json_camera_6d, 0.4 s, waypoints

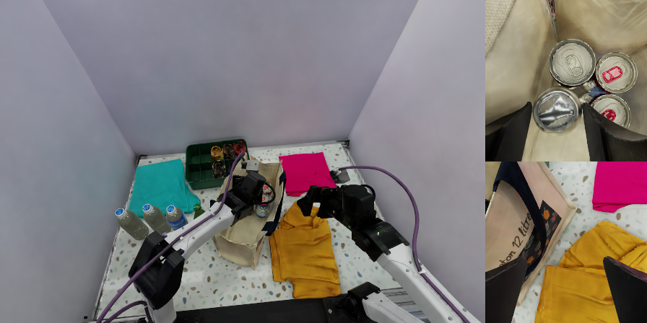R 231 132 745, -35 -33 88, 93 2 37, 85. L 20 120 857, 9 -23 97, 99 7 -7, 57. Camera 901, -2 -62 -78
{"right": {"position": [0.231, 0.132, 0.745], "rotation": [0.139, -0.945, -0.296, 0.928, 0.020, 0.372], "gripper": 0.085}, "left": {"position": [0.020, 0.120, 0.857], "rotation": [0.051, -0.970, -0.238, 0.995, 0.070, -0.072], "gripper": 0.057}}

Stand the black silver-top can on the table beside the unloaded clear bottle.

{"right": {"position": [0.231, 0.132, 0.745], "rotation": [0.138, -0.945, -0.297, 0.928, 0.019, 0.371], "gripper": 0.085}, "left": {"position": [0.018, 0.057, 0.778], "rotation": [0.013, -0.953, -0.302, 0.992, 0.050, -0.113], "gripper": 0.016}}
